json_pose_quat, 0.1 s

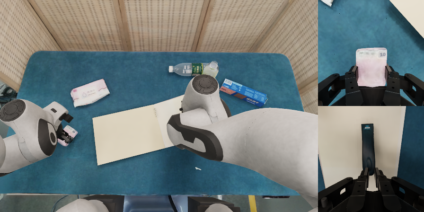R 397 -120 90, -1 0 -100, -94 -33 1, 12. L 319 397 58, 0 0 -100, -54 -84 0, 45. Camera 153 6 883, 36 -1 -93, 3 -100 2
{"right": {"position": [0.397, -0.120, 0.090], "rotation": [0.003, 0.815, -0.580, -0.001], "gripper": 0.012}, "left": {"position": [0.319, 0.397, 0.058], "rotation": [0.000, -0.960, 0.281, -0.002], "gripper": 0.045}}

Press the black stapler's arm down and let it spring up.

{"right": {"position": [0.401, -0.118, 0.081], "rotation": [0.002, 0.815, -0.580, 0.000], "gripper": 0.000}, "left": {"rotation": [0.001, -0.960, 0.281, -0.001], "gripper": 0.005}}
